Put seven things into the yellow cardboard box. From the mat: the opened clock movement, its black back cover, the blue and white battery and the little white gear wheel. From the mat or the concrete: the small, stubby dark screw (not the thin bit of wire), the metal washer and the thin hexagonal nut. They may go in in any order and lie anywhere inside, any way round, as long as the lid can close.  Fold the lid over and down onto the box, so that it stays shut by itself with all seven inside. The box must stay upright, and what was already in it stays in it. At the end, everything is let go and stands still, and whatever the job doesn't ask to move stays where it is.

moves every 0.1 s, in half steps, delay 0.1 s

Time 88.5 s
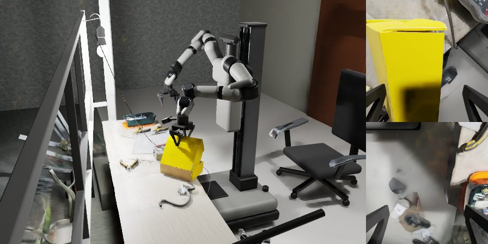C520 R474673799502600499407501464089e535567835 L499673641498600499549502587090e575603635

L524586528
L514570520
L510558514
L504538506
L505530504
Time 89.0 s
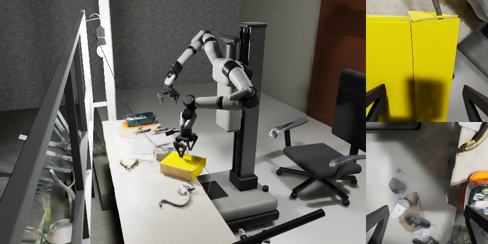C520 R474673799502600499407501464089e535567835 L502689645499600500548500588090e575611636

L506522507e496496500
L506514507e496492500
L506502507
L505498508
L506500507
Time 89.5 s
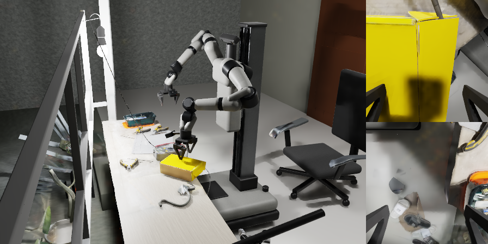C520 R474673799502600499407501464089e535567835 L502691644499600499548501588090e575611636

L507500505
L506502507
L506504507
L506504507
L506504507
L506504507
L504502506
L503502503
hold
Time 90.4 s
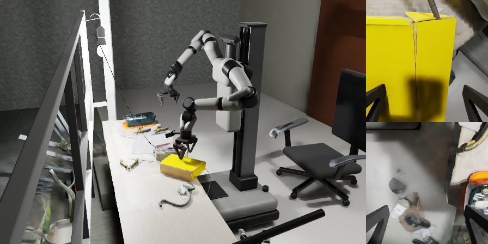C520 R474673799502600499407501464089e535567835 L502691645499600500548501588090e575611636

L502478501
L501456503
L499430497
L498420489
L496430488
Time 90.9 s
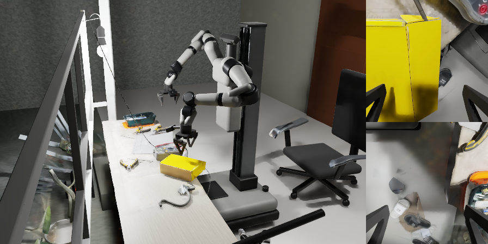C520 R474673799502600499407501464089e535567835 L503681648501600502549498587090e575605636

L492442486e502444501
L497470490e499460502
L495486485494498504500
L492496486496498505500
L497498490
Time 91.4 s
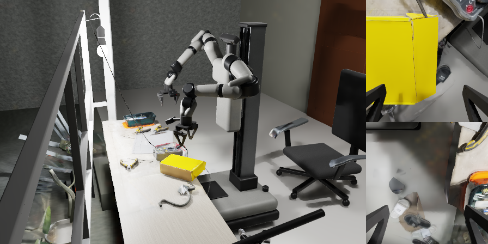C520 R474673799502600499407501464089e535567835 L503674647501600502549498587090e575598636

L495496490
L493496489
L494498493
L497500497
hold
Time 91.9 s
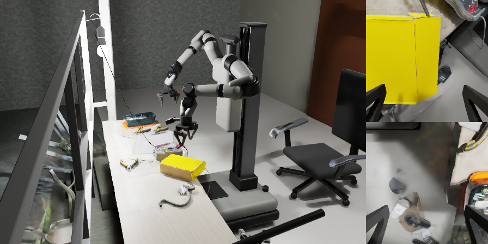C520 R474673799502600499407501464089e535567835 L502674646500600501548499588090e575598636

hold
hold
hold
hold
hold
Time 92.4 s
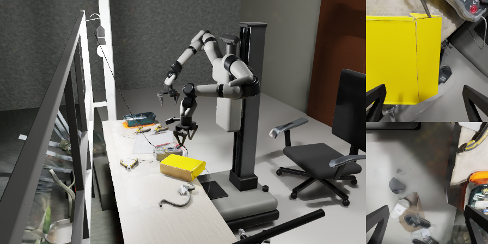C520 R474673799502600499407501464089e535567835 L502674646499600501548499588090e575598636

hold
hold
hold
hold
hold
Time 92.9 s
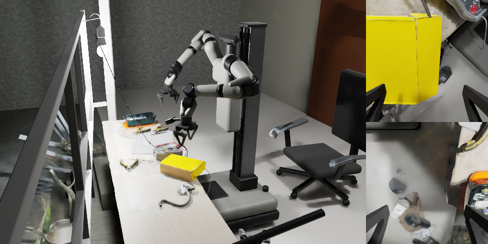C520 R474673799502600499407501464089e535567835 L502674646499600501548500588090e575598636

hold
hold
hold
hold
hold
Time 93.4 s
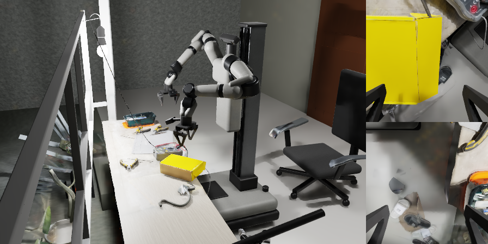C520 R474673799502600499407501464089e535567835 L502674646499600501548500588090e575598636

done
